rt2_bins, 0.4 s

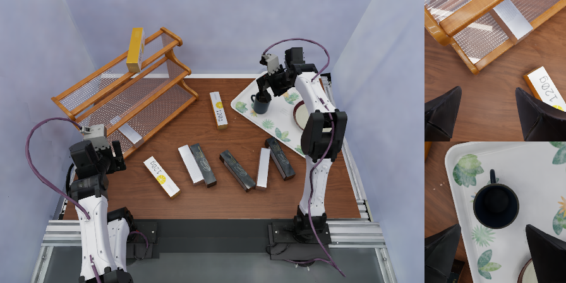R 534 -223 137, 47 41 -78, 64 -77 -3, 86. L 219 363 165, 79 15 -59, 19 -98 0, 69. Camera -168 16 966, 49 -1 -87, 0 -100 1

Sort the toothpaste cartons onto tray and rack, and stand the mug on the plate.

0 128 129 126 128 128 128 1 128 128 128 128 128 128 48
